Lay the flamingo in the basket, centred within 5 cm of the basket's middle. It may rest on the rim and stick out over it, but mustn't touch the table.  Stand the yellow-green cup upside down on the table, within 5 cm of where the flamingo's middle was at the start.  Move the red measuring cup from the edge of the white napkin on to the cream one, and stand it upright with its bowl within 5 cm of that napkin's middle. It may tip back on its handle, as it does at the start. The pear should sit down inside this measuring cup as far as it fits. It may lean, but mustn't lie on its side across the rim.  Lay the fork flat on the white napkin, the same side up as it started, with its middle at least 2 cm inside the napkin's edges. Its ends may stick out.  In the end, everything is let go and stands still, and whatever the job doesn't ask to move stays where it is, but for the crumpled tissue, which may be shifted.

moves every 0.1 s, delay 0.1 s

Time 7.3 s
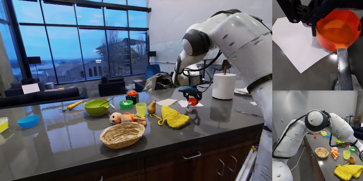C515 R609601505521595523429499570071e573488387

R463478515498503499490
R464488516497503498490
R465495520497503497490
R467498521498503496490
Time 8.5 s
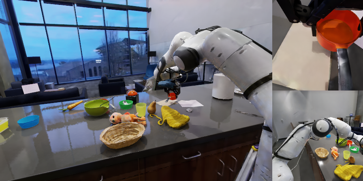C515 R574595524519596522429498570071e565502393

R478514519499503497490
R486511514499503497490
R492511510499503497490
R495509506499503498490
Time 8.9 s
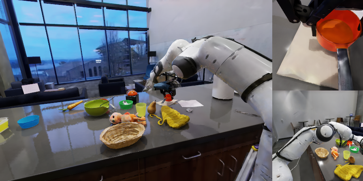C515 R567600528519596522428498570071e565509397

R497508503499503498490
R497507501499503498490
R496505500499503499490
R496504500500503499490
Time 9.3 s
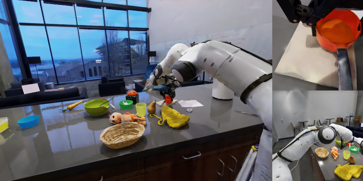C515 R567605530520596521429499570071e565513399

R496503500500503499490
R496503500500503499490
R496502501501503499490
R496502501501503499490
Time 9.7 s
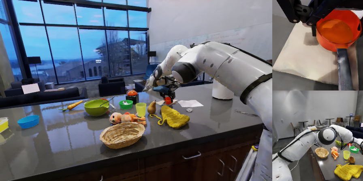C515 R567607529520596521429500570071e565514400

R496501501501503499490
R496501501501503499517
R496501501501503499517
R496501501501502499517
R497500501500502498512
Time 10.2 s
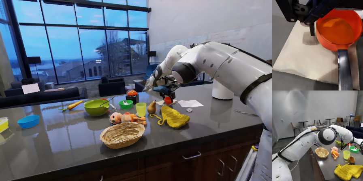C515 R567607529520596521430500571081e565515400

R498498501
R499496501
R502495499
R504496498
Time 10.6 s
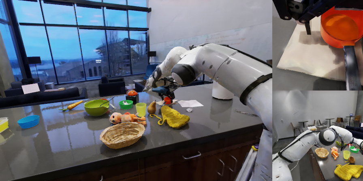C515 R565608530520596521430499572088e565516400

R505496497
R504498497
R502499498
R500500498
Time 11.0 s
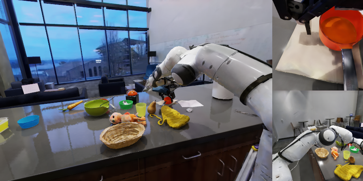C515 R566607530522595521431500572088e565516400

hold
hold
hold
hold
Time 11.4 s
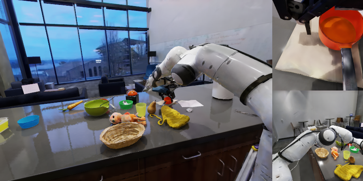C515 R566607530522595520431501572088e564516400

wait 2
R499488498
R497476496
R494457493
R490440490
R483431481500502503492
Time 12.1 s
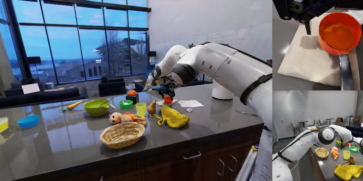C515 R566602530524595521431502572088e564514399

R478429473500503504492
R471438460500506505494
R466448450500508505500
R466464445499509505500
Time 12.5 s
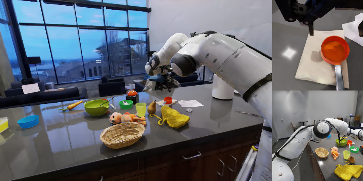C515 R560581526524594523433499575080e562504392

R467475445499509505500
R471483448499508505500
R473490449499508505500
R473494450499508505500
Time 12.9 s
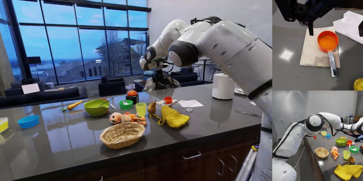C515 R549572514524595522441497580080e557494382

R472497450500508505500
R471502451500507505500
R470506451501507505500
R471509453501507506500
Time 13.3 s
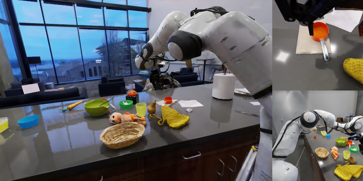C515 R540571501524595520448496585080e554489373

R471513456502506506500
R472516458502506506500
R474517461502505505500
R481513470501504505500
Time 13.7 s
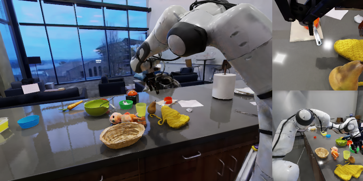C515 R532575490524595519455494589080e551485365

R484511474501503505500
R487509479501502505500
R488508480502502505500
R488507482502501505500
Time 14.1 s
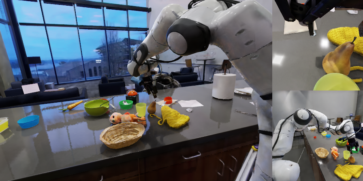C515 R527579483524595518459493591080e550485361

R488506483501501505500
R489504485501500505500
R490503487501500505500
R491502488501500505500
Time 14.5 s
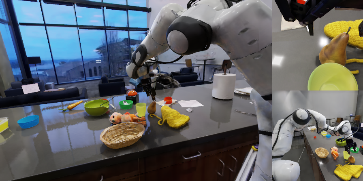C515 R525581480524595518462492592080e549484359

R491503488501500505500
R491502488501500505500
R493501490501499504500
R494500492501499504500
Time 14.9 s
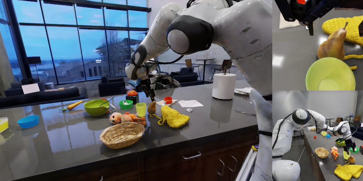C515 R523583478524595519463491592080e549484358

R495499493500499504500
R496499494500499504500
R496498495500499504500
R496498495500499504500
R496499495500499504500
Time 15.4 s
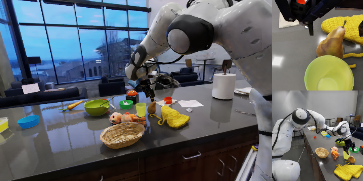C515 R523583477524595519463491593080e549484357

R497499495500499504500
R497500496
R497501497
R498501499
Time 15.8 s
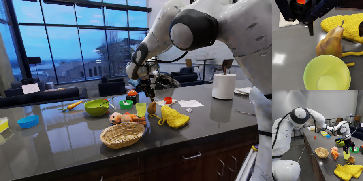C515 R522582476520596519463489592080e550482357

R499501501
R500501502
R501501503
R501501503
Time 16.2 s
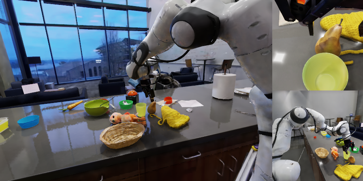C515 R522582475519596519463489592080e551481356

R501501503
R501501503
R501501503
R501501503
R501501503
R500501503
R500501502
R499500502
R499500502
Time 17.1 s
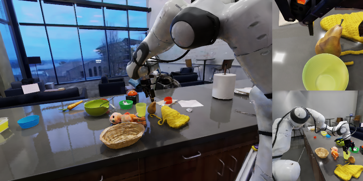C515 R522582475520596519463490592080e551481357

R499500502
R500510505499503502500
R501520508498506506500
R502531510498507507500
R504535511498506506500
R503533509499504504500
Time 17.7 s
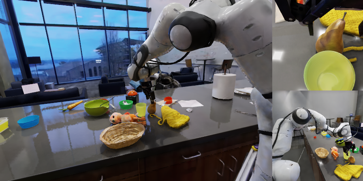C515 R523588477516597516467490594080e551483360

R500529507499502503500
R498523505
R497518504
R497514503
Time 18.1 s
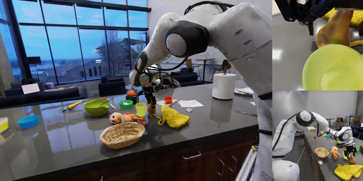C515 R525597479515598515469490595080e549487363

R498511503
R498509502
R498509502
R498509502
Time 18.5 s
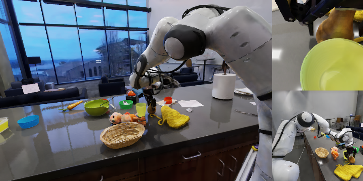C515 R525601479515598515469490595080e548489365

R498508502
R498506502
R498503502
R497501502500501501460
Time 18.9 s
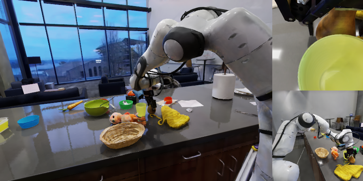C515 R525603480515598515469490595080e547490365

R497500501500501502460
R497500501500501502460
R498500500500500501460
R499501499500500501460
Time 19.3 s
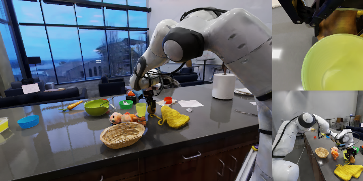C515 R524603480514598515470489595063e547490366

R499501499500500500460
R500501499500500500460
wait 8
R502489501
R503477502
R508459508500498500490
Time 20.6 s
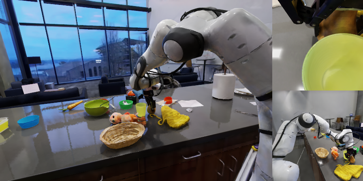C515 R524603480513598515470489595063e547490366

R513442512499497500490
R522443518498492500490
R528451522498488500490
R532463524497487500490
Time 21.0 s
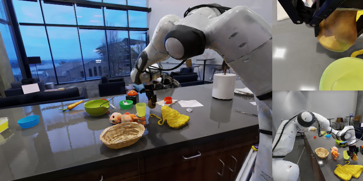C515 R527592486512598518465487593063e550488366

R536475527497485499490
R535483530497484499490
R531487530497483499490
R529488532498482500490
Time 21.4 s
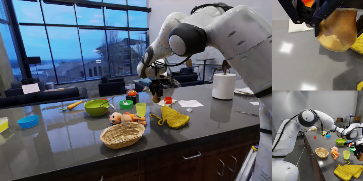C515 R537587495510598519452488587063e555486371

R529488534498482500490
R527489535498482500490
R527490537499482500490
R528491538498482500490
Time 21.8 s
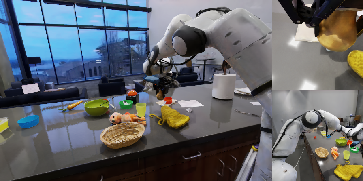C515 R547585505507598520437488576063e560488378

R527492537498483500490
R528492538498483500490
R526492536498483500490
R522493533498485499490
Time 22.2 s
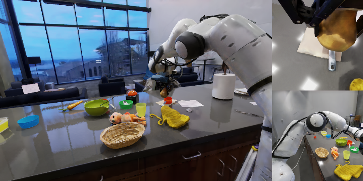C515 R556584516503598521424488564063e566491386

R518493528498487499490
R513496523499489499490
R509499519499491500490
R507500515498493500490
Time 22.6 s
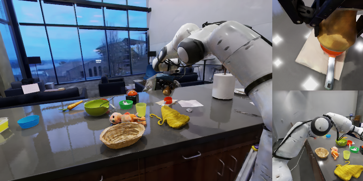C515 R562584524501598522417489554063e570496392

R506500512498494500490
R506499511498495500490
R505498510498496500490
R505497509498496500490
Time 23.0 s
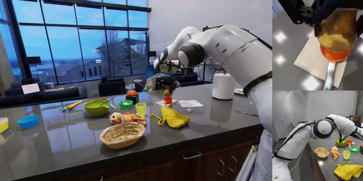C515 R564586527500598521414489549063e572499395

R505497508498496500490
R504496506499497500490
R503495504
R501495502
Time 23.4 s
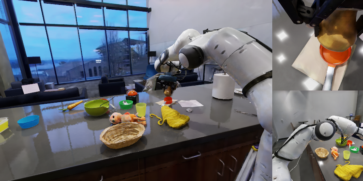C515 R566587529499598521412489546063e573501397

R500494502
R500494501
R501494501
R502496500
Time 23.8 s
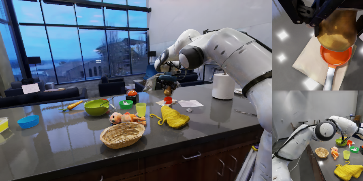C515 R566586530499598521412489546063e573501397

R502498500
hold
hold
hold
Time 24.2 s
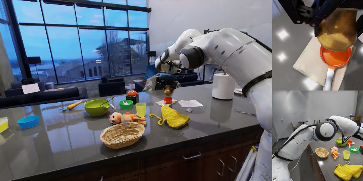C515 R566585530498598520412489546063e574502398

hold
hold
hold
hold
R502506500
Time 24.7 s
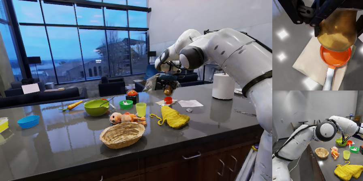C515 R566586530499598520412489546063e574502398

R503513501
R504522501
R506529502
R505523504
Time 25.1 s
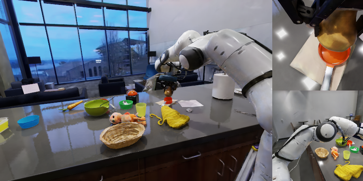C515 R567589529499598519412491546063e574503398

R503522505
R500519504
R499514504
R498513504
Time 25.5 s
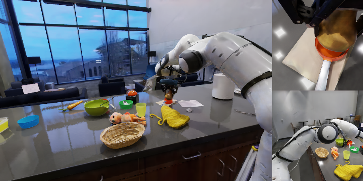C515 R568596529500598518411492546063e574506400

R499513504
R499512504
R499512503
R499509503
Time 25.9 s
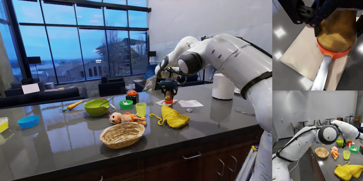C515 R568599529501598518411492546063e574507401

R499509503
R499512503
R499513502
R499513502
R499513502
R499512502502500502525
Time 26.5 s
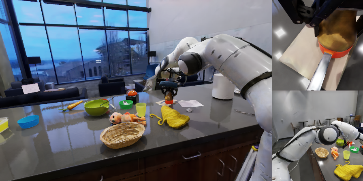C515 R568600530501598519411492546063e574508401

R499512502502500502525
R499512502502501502525
R499510502502501502519
R499506501501501501510
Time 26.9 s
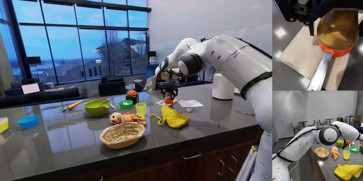C515 R568602530500598519411491546083e574509401

hold
R499497499
R500496499
R500496499
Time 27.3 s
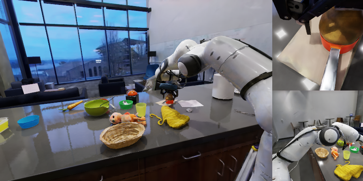C515 R568604531499598520412490546088e573510402

R500496498
R500496498
R500496498
R500497498
R500498498
R500499497
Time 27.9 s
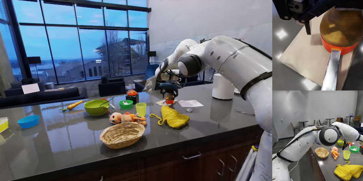C515 R567603531499598520412490546088e573509401

R501500497
R501501497
R500501497
R500500498
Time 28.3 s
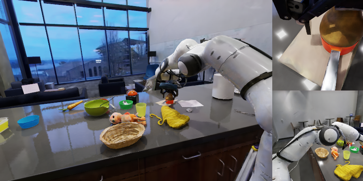C515 R568603531499598520412490546088e573509401

hold
hold
hold
hold
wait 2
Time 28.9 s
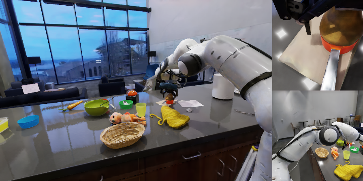C515 R567603530499598520412490546088e573509401

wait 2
R501492498
R501483497
R501469493
R501458491
R498453486500498500500
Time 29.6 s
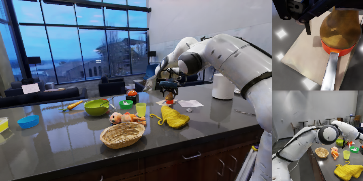C515 R567598530499598520412490546088e573506400

R495452482500496500500
R486463475499491500500
R477473469498487500500
R470487466497483500500
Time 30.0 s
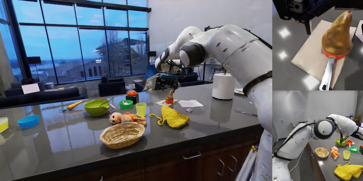C515 R565584526498598520410490541088e573498395

R465496465497480500500
R463501465497479500500
R462502466498478500500
R463500467498478500500
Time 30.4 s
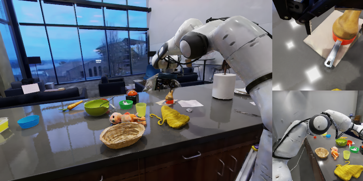C515 R555583515494599515403491523088e571491389

R463498468498478501500
R463497469499478501500
R464497469499478501500
R464498469499478501500
